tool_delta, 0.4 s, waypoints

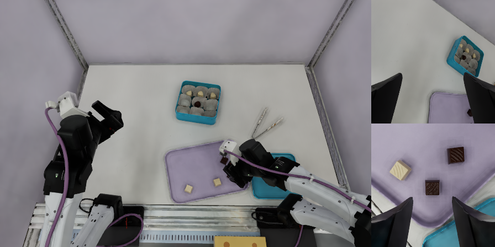R 158 905 311, -49 81 34, 57 0 82, 55. L -265 653 396, -8 37 92, 85 -46 26, 86. Camera 965, -3 86 50, 100 3 0

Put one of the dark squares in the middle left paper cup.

R489500532500501499501 L500500500
